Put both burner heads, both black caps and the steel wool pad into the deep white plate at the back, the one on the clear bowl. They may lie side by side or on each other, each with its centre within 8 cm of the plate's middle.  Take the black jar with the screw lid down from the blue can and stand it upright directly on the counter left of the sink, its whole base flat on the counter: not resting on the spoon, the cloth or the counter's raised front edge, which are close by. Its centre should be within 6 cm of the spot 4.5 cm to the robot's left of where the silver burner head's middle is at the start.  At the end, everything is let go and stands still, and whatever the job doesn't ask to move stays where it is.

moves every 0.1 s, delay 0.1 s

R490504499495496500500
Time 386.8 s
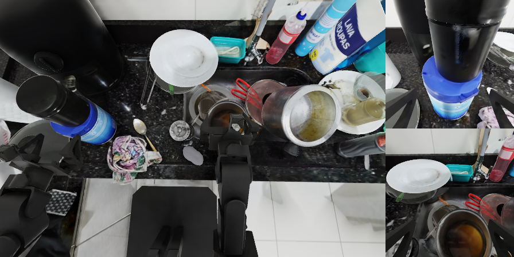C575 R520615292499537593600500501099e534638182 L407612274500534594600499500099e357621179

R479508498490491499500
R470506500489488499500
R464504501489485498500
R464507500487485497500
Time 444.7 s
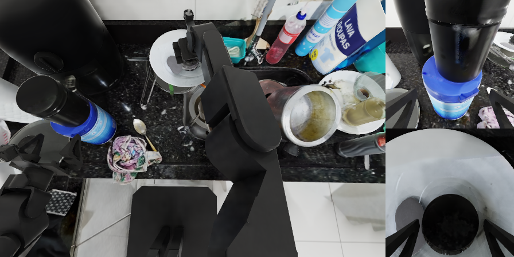C575 R492636358477589538594510534087e525569268 L407612274500534594600499500099e357621179

R503489496 L500496495
R505479491 L500493490
R500471485503495502500 L500489482
R492475477504492503500 L500488476
R478481471505489504500 L500489477
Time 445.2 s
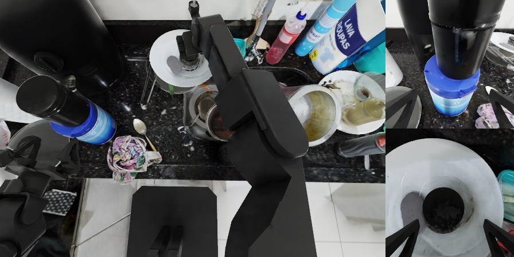C575 R496627355478589540594508533087e536570265 L406610270500535594600499500099e357621177

R472484469507487505500 L501490481
R469487467507487505500 L500494489
R471490467507487505500 L500498494
R471491468507487505513 L499499498
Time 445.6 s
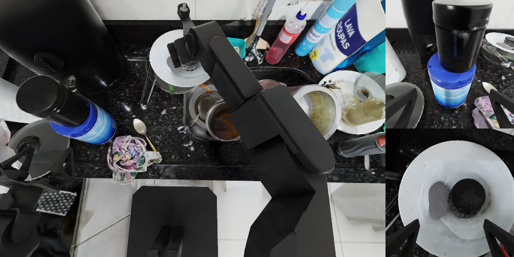C575 R488620345468584544588509547087e548575260 L407607265500534594600499500099e356620173

R473491468507488505513e515518486 L499499498
R474491468507488505508e513519486 L499500498
R474492467506488507500
R475491468506488506500
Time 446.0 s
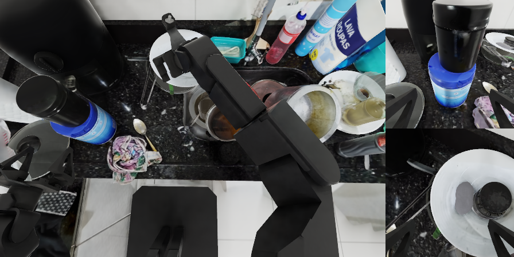C575 R479616334455577546579509561099e554580255 L406607264500534594600499500099e356620173

R477490468506488505500
R476490468507488505500
R476491468507489506500
R477492467506489506500
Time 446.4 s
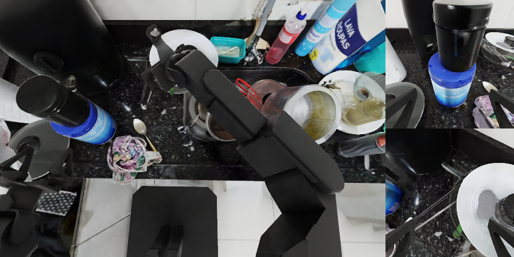C575 R469610322441567546567508574099e557584251 L406607264500535594600499500099e356620173

R478492467505489506500
R478491468505489506500
R478491469505489506500
R478492468505489506500e499515492
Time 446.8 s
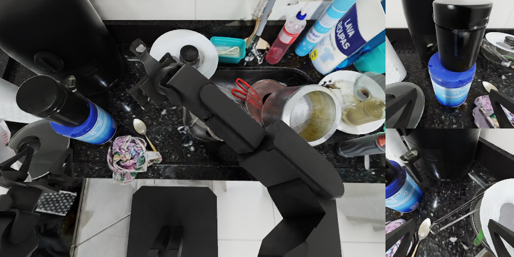C575 R461606313431559542556507583099e559587249 L406607264500535594600499500099e356620173

R478492468505490506500e498516492
R476491467505490508500
R473490466505489507500 Le504503497
R473490467504489507500 Le504503497
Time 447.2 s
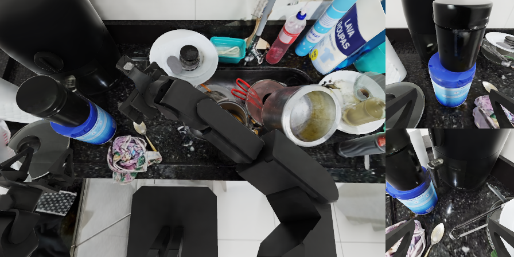C575 R453602301421549536543503590099e559591247 L406607264501535594600500499099e356620172

R472490466504488508500
R470492467504489508500
R469494471503490507500
R477498478501493504500
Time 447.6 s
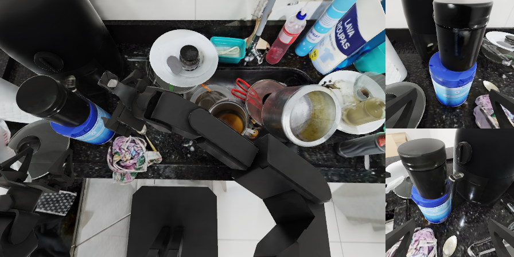C575 R445597293413539530533501594099e557593246 L406607264500535594600500500099e356620172

R477501484500495502500
R477504487500495501500
R474503488500495502500e479511504
R479505491499496501500e482510503
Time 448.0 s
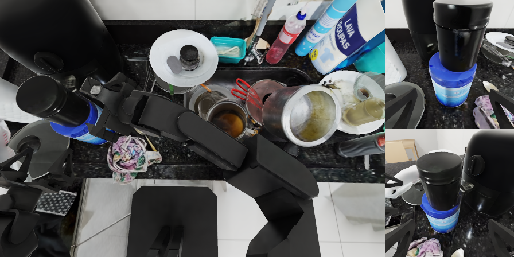C575 R437594288409534525526498596099e552595248 L406607264500534594600500500099e356620172

R484509495497498500500
R488509500
R488508500
R488507499
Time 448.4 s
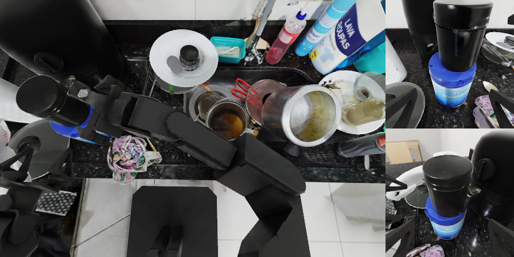C575 R433595287409533524525499597099e548597249 L406607264500534594600500500099e356620172

R488506498
R488506499
R489506499
R492506498
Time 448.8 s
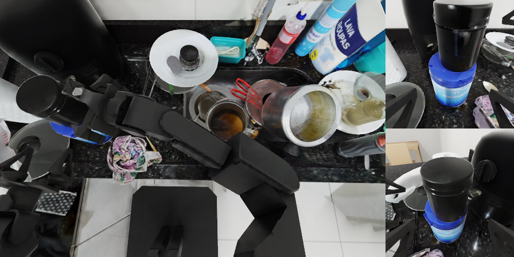C575 R430595288409533524525500597099e545598250 L406607264500534594600500500099e356620172

R494505497
R495505497
R495505497
R495505497
R495505497
R495505496
R497504497
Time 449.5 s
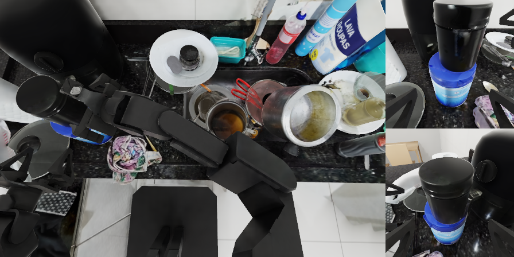C575 R429596288409533523525501597099e544598250 L406607264500534594600500500099e356620172

R498503498
hold
hold
hold
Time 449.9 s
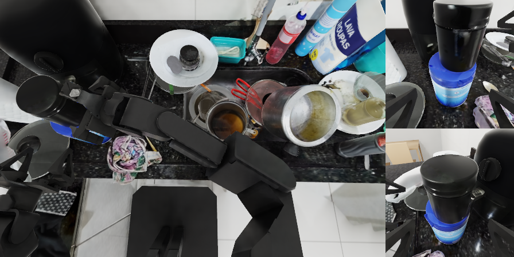C575 R429596288409534523525501597099e543598250 L406607264500534594600500500099e356620172

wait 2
R491501502
R482502503
R475503503500499501500
R474503504
R477504507
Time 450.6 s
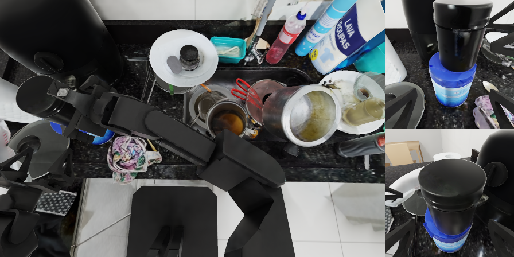C575 R420597289408533523524500597099e536598253 L406607264500534594600500500099e356620172

R479503507
R487502505
R490502505
R491502505
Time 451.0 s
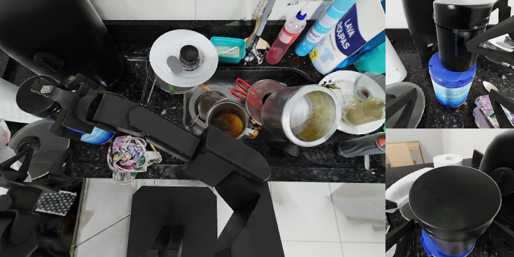C575 R414598290408533522524500597099e530598255 L406607264500534594600500500099e356620172

R489501504
R490500502
R496501502
R497501503
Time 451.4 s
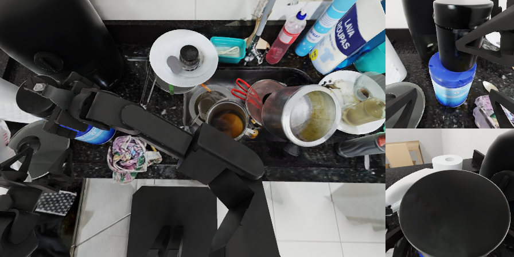C575 R410598291408534522524501597099e527597256 L406607264500534594600500500099e356620172

R495500503
R492500502
R492500501e491503500
R496500501
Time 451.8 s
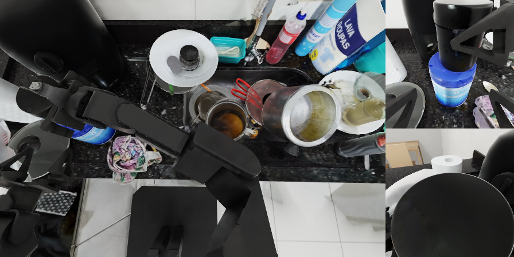C575 R408598292409534523524500597099e525597256 L406607264500534594600500500099e356620172

R500500502
R502500502
R502500502
R502499502
R502499502
R502500501
R502500502
R502500502
R502500502
R502499502
R501500501
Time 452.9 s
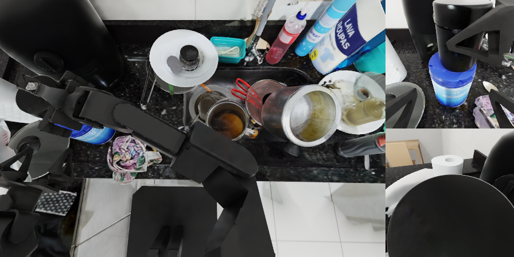C575 R407598292409534522524500597099e523597256 L406607264500534594600500500099e356620172

hold
hold
hold
hold
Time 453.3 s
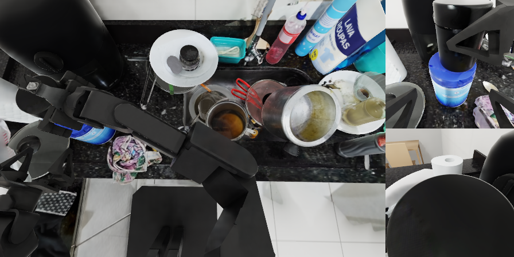C575 R407598292409534522524500597099e523597256 L406607264500534594600500500099e356620172

hold
R500500500500501500481
R500500500500501500481
R500500499500500500488
R500500498501499500489
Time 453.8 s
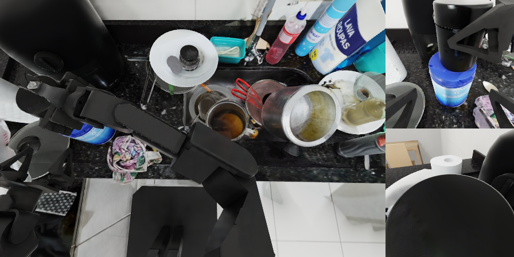C575 R407598292409534523524500597092e523597256 L406607264500534594600500500099e356620172

R500500498500500500489
R502491499
R504482499
R517482497
R529482496502499502490
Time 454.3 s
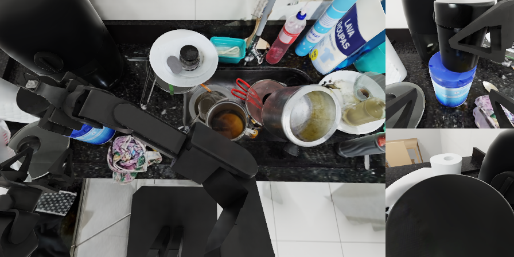C575 R408598292410536523525502597092e525598256 L406607264500534594600500500099e356620172

R539486498503500502490
R539489497
R535491493
R534489493
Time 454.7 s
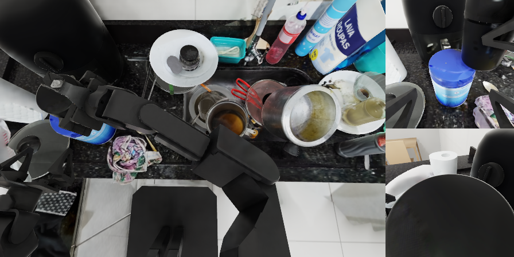C575 R424597291410536523525501597092e538598252 L406607264500534594600500500099e356620172

R536490495
R537492495e530503484
R536496495e529504482
R534497495
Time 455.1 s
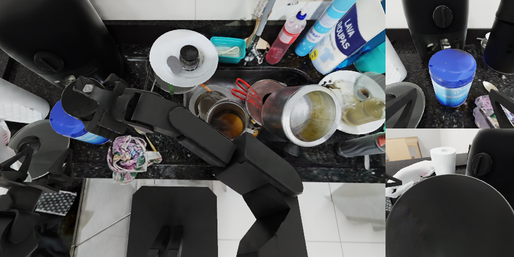C575 R436597290410536523525500597092e549598248 L406607264500534594600500500099e356620172

R534500495
R535501496
R533506496
R532508496
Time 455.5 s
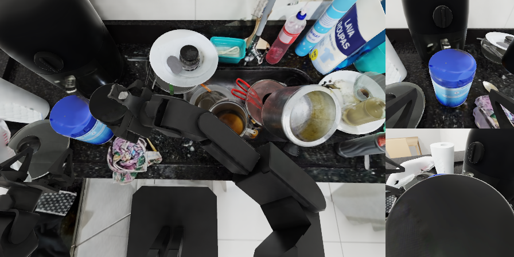C575 R451602288409535523525500597092e561599239 L406607264500534594600500500099e356620172

R530510497
R531512499
R530516500
R530520503
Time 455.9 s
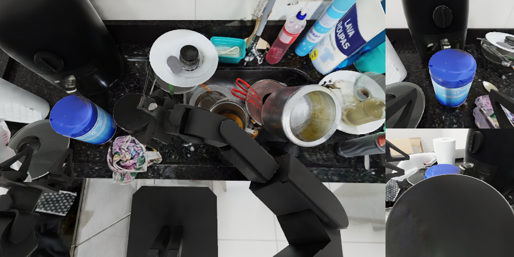C575 R461607286408534521523500597092e568598233 L406607264500534594600500500099e356620172

R526525504
R521527504e506507486
R514530504e500511489
R508529505
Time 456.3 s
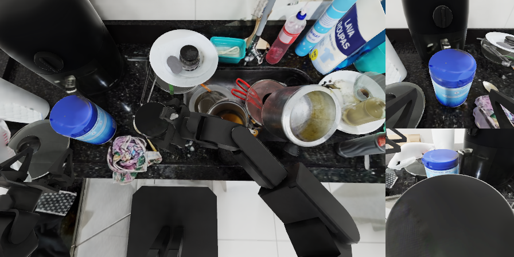C575 R469619285409534522523499597092e572600227 L406607264500534594600500500099e356620172

R504516506
R500512505
R496511502
R495515501
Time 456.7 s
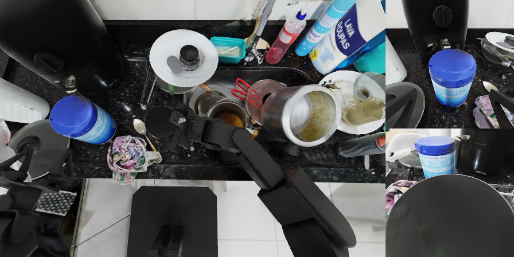C575 R472628286409534524525499597092e572602225 L406607264500534594600500500099e356620172

R497513501
R496509501
R495507500
R494507498
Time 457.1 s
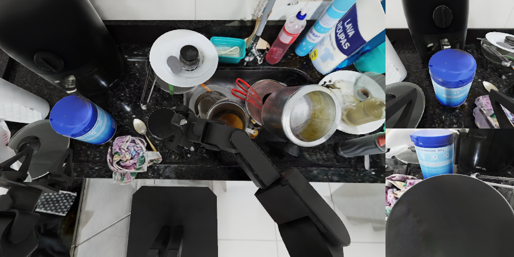C575 R472633287409534525526499597092e571604224 L406607264500534594600500500099e356620172

R494507497
R495506498
R494506498
R494506498
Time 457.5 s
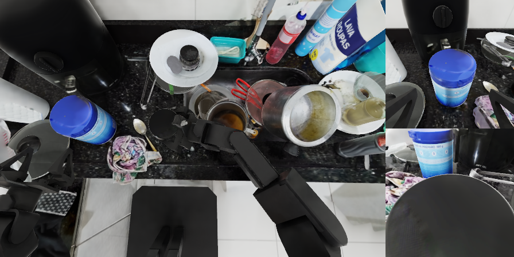C575 R473636288409534525526499596092e570605224 L406607264500534594600500500099e356620172

R494504498
R494501497
R494499498
R494499497
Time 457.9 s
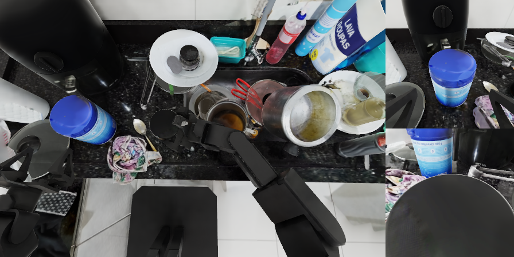C575 R473637288409534525527499596092e570605224 L406607264500534594600500500099e356620172

R494499498
R494499497
R495499498
R497500498
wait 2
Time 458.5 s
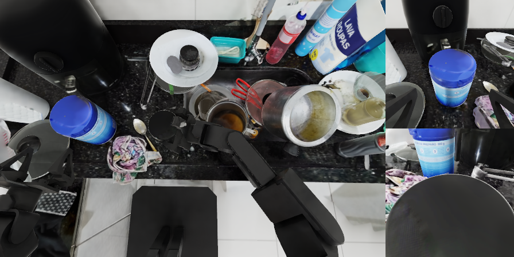C575 R471637287409534524526500597092e569606224 L406607264500534594600500500099e356620172

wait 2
R499500501
R499501501
R500501501500500500514
R500500501500500500509
R501500501500500500507
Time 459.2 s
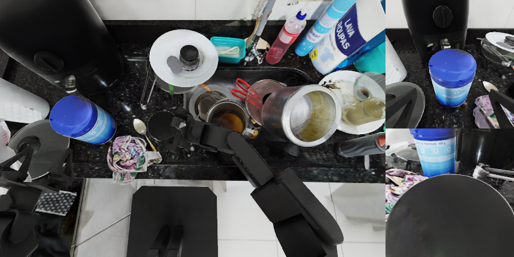C575 R471637287409533524525500597098e569606224 L406607264500534594600500500099e356620172

hold
R501500502
R501501502
R510499501
R517498499
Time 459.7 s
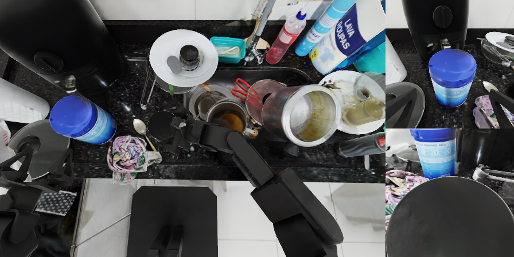C575 R471637286408533523524500597099e570605224 L406607264500534594600500500099e356620172

R527496497
R535493496
R535489493
R530485492
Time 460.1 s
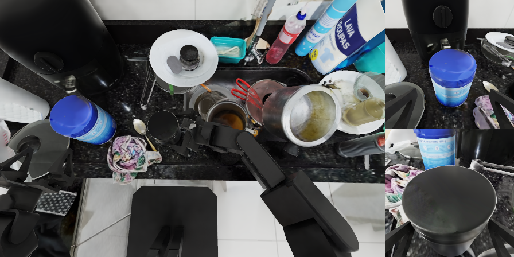C575 R479637285409534522524500597099e574602222 L406607264500534594600500500099e356620172

R520488495
R521486496
R523481493
R528480493
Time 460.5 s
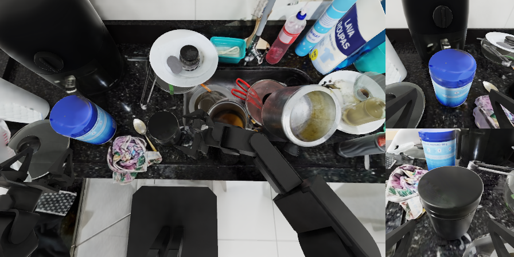C575 R486632283408534522523501597099e580597219 L406607264500534594600500500099e356620172

R526482495
R514489495
R507494497
R504497498
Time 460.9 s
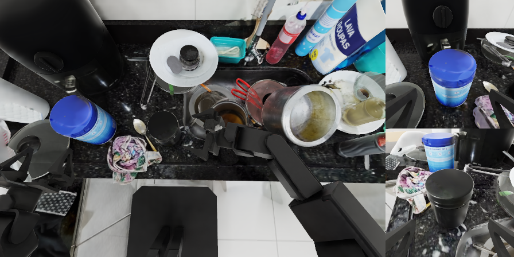C575 R493627282409534523524500597099e585592216 L406607264500534594600500500099e356620172

R504497498
R504497498
R504497498
R503498498
R502498499
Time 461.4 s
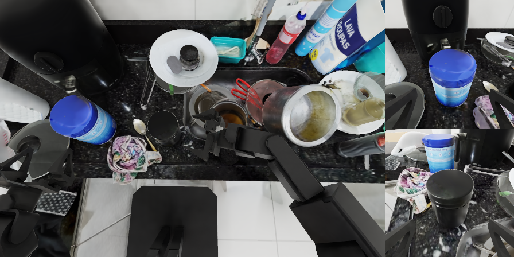C575 R493627281409534523524500597099e585593215 L406607264500534594600500500099e356620172

R501499500
hold
hold
hold
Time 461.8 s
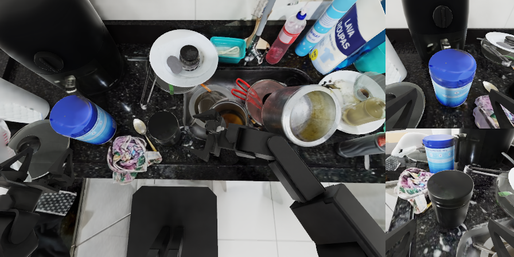C575 R494626281409533523524500597099e585592215 L406607264500534594600500500099e356620172

hold
hold
hold
hold
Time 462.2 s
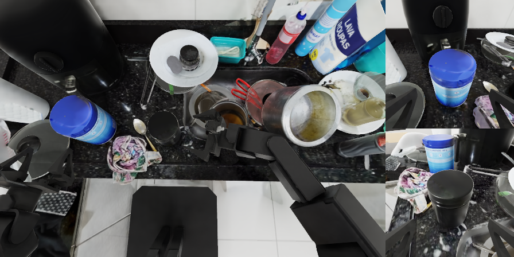C575 R494626281409533523524500597099e585592215 L406607264500534594600500500099e356620172

hold
hold
hold
hold
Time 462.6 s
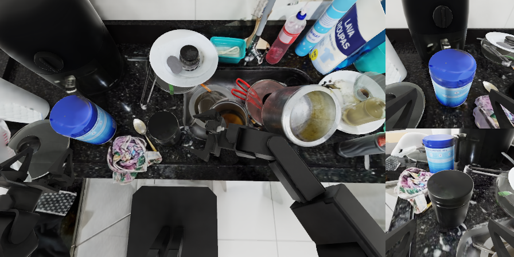C575 R494626281409533523524500597099e585592215 L406607264500534594600500500099e356620172

hold
hold
hold
hold
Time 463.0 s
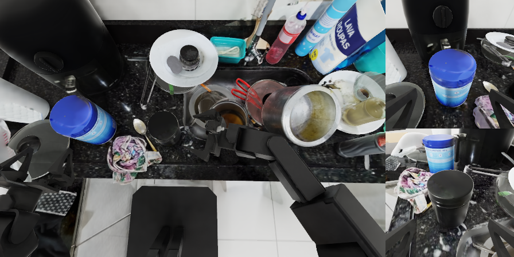C575 R494626281409533523524500597099e585592215 L406607264500534594600500500099e356620172

done
